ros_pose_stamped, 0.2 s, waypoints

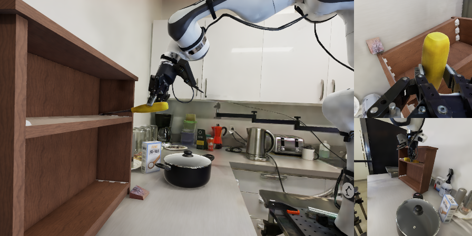R 634 -61 369, 22 39 -90, 18 89 43, 34. Camera 424 530 354, 19 -98 -4, -98 -20 5
pose: {position: {x: 0.6339, y: -0.0606, z: 0.3693}, orientation: {x: 0.111, y: 0.967, z: 0.211, w: 0.088}}
gripper: {position: 0.0345}

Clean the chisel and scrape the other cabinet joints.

pose: {position: {x: 0.6093, y: -0.0618, z: 0.3640}, orientation: {x: 0.111, y: 0.967, z: 0.211, w: 0.089}}
gripper: {position: 0.0004}
